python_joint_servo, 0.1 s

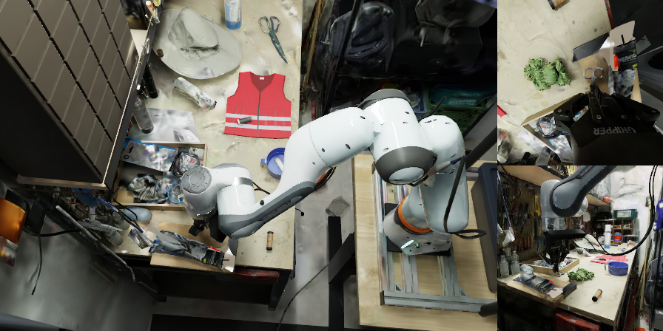R joints 0 24 10 -105 -9 131 40, 644 93 71, 3 -3 -100, 43 90 -1, 8. Camera 475 493 1265, 4 -46 -89, -100 -9 0
arm.servo_j([-0.008, 0.412, 0.177, -1.831, -0.160, 2.292, 0.693])
arm.gripper.move(0.008)

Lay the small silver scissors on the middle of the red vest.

arm.servo_j([-0.012, 0.411, 0.188, -1.802, -0.139, 2.243, 0.674])
arm.gripper.move(0.000)
